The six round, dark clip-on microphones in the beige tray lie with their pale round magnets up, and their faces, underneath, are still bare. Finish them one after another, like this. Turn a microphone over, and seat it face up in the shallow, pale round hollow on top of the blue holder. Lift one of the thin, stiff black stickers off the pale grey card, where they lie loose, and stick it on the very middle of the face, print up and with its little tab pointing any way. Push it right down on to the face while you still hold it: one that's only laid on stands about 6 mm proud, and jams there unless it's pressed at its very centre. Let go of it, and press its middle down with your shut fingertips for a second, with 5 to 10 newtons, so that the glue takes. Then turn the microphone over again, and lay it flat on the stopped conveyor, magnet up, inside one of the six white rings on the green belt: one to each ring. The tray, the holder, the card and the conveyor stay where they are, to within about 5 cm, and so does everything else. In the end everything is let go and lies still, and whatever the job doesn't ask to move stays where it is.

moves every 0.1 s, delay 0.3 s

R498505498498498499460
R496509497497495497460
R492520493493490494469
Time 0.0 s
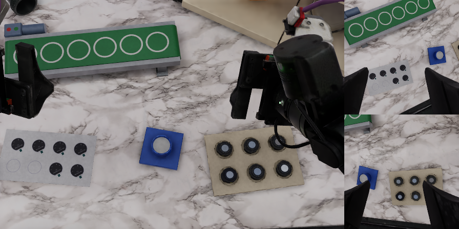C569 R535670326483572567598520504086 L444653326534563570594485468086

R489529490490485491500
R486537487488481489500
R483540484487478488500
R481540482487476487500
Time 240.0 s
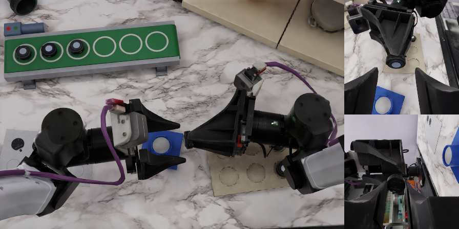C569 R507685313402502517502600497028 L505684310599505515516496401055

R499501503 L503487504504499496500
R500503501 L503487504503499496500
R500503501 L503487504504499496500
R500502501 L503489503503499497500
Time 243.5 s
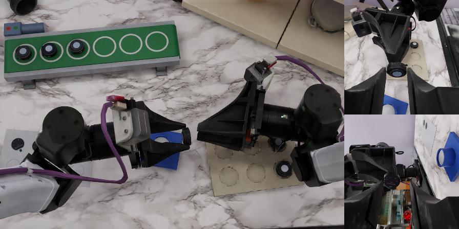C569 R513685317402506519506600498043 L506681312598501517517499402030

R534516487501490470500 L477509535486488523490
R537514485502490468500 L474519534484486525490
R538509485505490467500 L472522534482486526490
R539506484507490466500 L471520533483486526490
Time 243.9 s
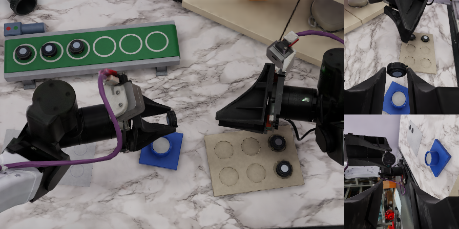C569 R521683321404521519523597511043 L499679320596514526527494404030

R537507482506490466500 L471519533483486526490
R534509480505491467500 L470522532483486526490
R530510480504491469500 L469525530482486527490
R529509484505492471500 L468523530482486527490
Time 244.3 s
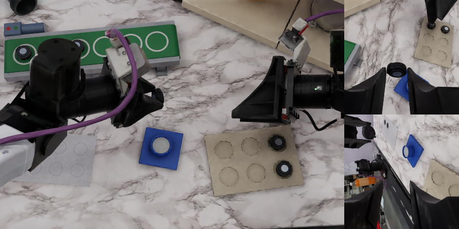C569 R530685324412544517547586519043 L493680331586536535542488410030

R527506489507493472500 L468520530483486526490
R526505492508493472500 L467518530483486526490
R523505494508493472500 L466518528483486526490
R520505495509493472500 L465518528483486526490
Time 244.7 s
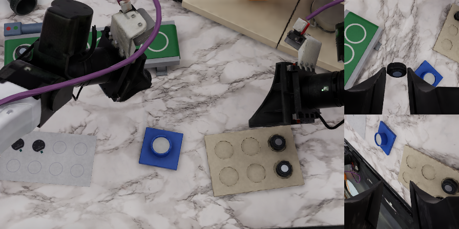C569 R539689322427567515568568528043 L487683342571558539556486419030

R518507496509493472500 L464518526483486525490
R517509496509494472500 L463518525482486525490
R515510497509494473500 L464518521482486524490
R513511496508495476500 L466517517483487523490
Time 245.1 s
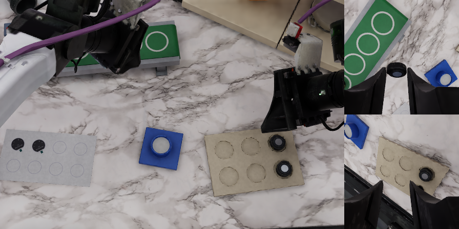C569 R545693321446582517581546537043 L481686354552576539570489429030

R511511496507496479500 L469516509484488520490
R509511496507497482500 L473514503486490517490
R507509498507498485500 L475511501488491514490
R505507498506498488500 L478509500489492512490
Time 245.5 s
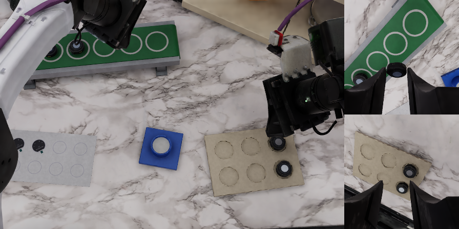C569 R548696321465592521586522545043 L475690365532588534579496439030

R504505499506499490500 L480508500490493510490
R503503499505499491500 L482508499491494509490
R502505498504499494500 L483510497492495507490
R501505497503499496500 L485510496493496506490
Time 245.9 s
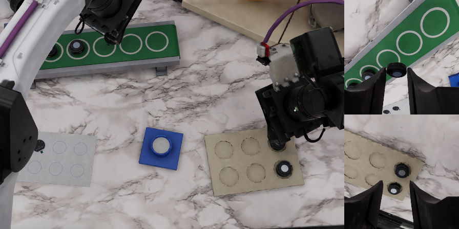C569 R550700321477594523587510548043 L471692367520593529583500444030

R501507497502499498500 L486510497494496505490
R500505497 L488507498495497504490
R499502497 L490505498496498503490
R499501496 L491503497497498503490
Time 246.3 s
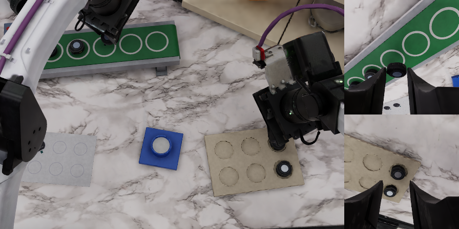C569 R551702321483595526587502549043 L469694368514596525585501447030

R499502495 L491502497497498502490
R499502495 L492502497497498502490
R499502495 L492502497497498502490
R499500495 L493502498497498502490
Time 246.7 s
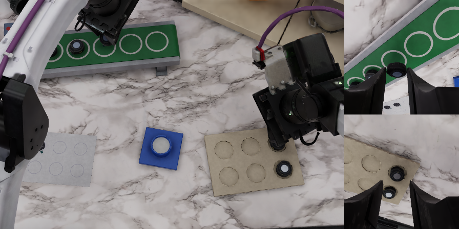C569 R551703322483595527587502549043 L468696369513596524585502448030

R499499497 L495502499
R499497499 L497502499
R500497500 L499502498
R500497501
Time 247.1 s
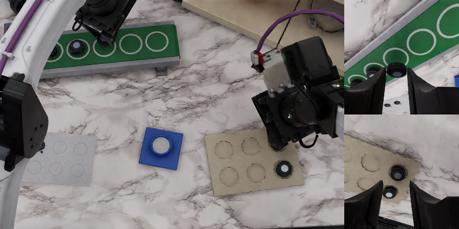C569 R551704320483595526587501550043 L467696368511597523586502449030

hold
hold
hold
R500505501 L500503501
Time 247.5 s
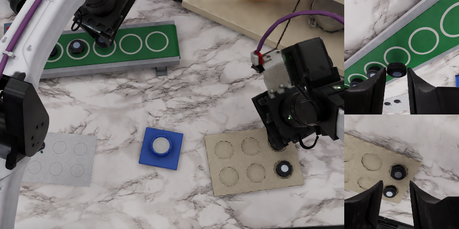C569 R551703320483595527587501550043 L466696368510597522586502449030

R500509501 L499506502
R501515501 L499508502
R501518501 L499509502
R501519502 L498510502
R501516502 L499507502
R501517502 L499506502
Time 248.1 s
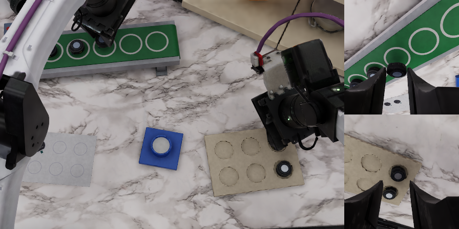C569 R551704320483594528587501550043 L466697368510597522586502449030

R501516501 L499506501
R501517500 L499506500
R502517500 L499504500
R502517499
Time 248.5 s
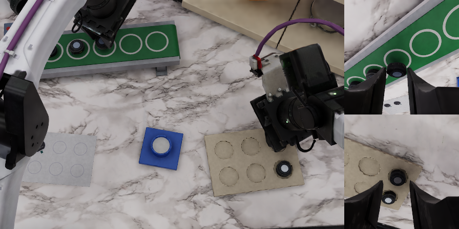C569 R551707321483594529587501550043 L466698368510597521586502450030

R502514500 L500497503503501499490
R502511500 L500497503503501499490
R502509499 L500497502
R502509499 L500494502
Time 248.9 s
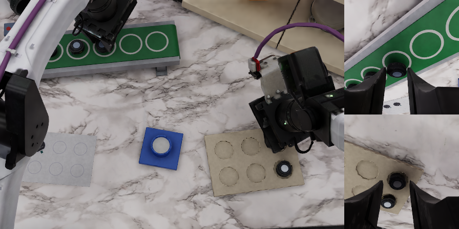C569 R551710321483594529587500550043 L466700368510598520586502450030

R502509499 L500495502
R502509498 L500495502
R502508498 L500495502
R502505498 L500495502
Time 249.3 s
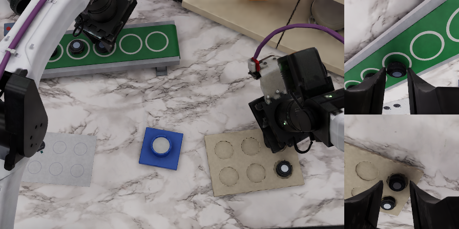C569 R550710321482594530587500550043 L466701368510597521586502450030

R501502500 L500495501
L500496500
L500496499
L500497499
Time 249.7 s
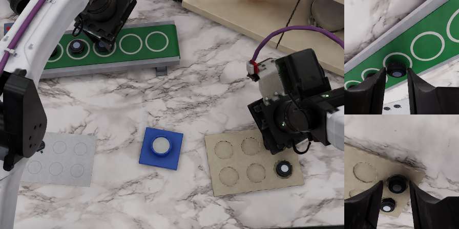C569 R551712321483595527587501550043 L466701368510597522586502450030

L500498499
hold
hold
hold
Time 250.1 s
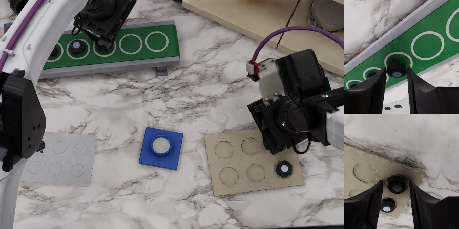C569 R551712321483595527587501550043 L466700368511597523586502449030

R500499500500500500474 L500503498499500500527
R500499500500500500474 L500506498499500500527
R500499500500501500481 L500506498499500500526
R500499500500500500491 L500505499
R500494501500500500491 L501496501
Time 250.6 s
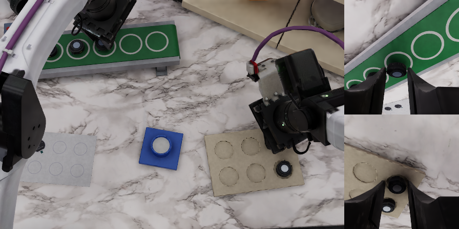C569 R551712321483595527587501550032 L466700368511597523586502449041

R499489502500500500491 L502488500501501498500
R497480502499501504490 L505477494505504493500
R495471502498502508490 L507466488508508488500
R491464503496503515490 L513461479511511482500
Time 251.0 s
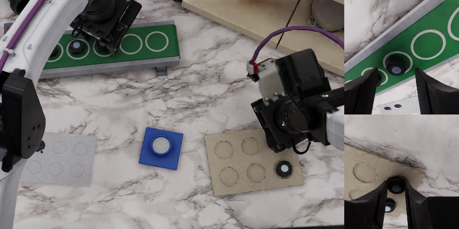C569 R551712321483595527587501550028 L465701367510597521586502449055

R486461501495504521490 L519460479515513478500
R481462498493505526490 L525471478516514476500
R475464494492505529490 L529482476515515476500
R471465493491505530490 L532490476514516476500
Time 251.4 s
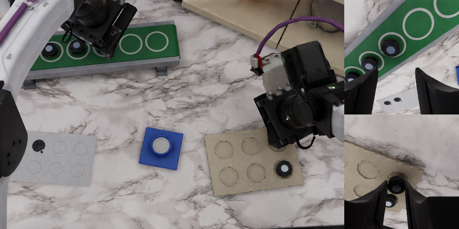C569 R551709321480595525587505549028 L465695362516596524584500446055

R468466493491505531490 L534492476514517475500
R466466494491505531490 L536491475515517475500
R466467495491506532490 L537489474516517474500
R465467496491506532490 L538488473517518474500
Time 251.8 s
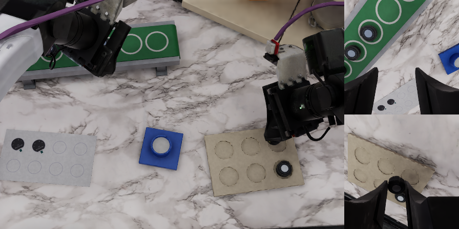C569 R546702321459589519585530542028 L468686349538586534576492435055

R465469497491506532490 L538488472517518474500
R464472497491505532490 L539489471516519474500
R465475496491505533490 L539490470516519474500
R466478494490505533490 L539489470516518474500
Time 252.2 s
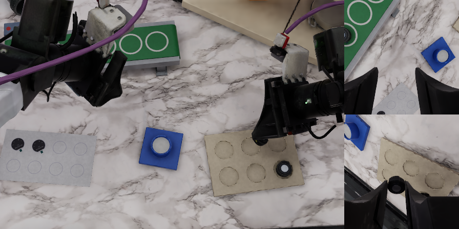C569 R539697319439578514577554534028 L473685338558572538566487426055

R466479495490505533490 L539488469515518474500
R466478497490505533490 L540485469515518474500
R466476498491505533490 L540484470515518474500
R466475499492504533490 L542484470514517474500
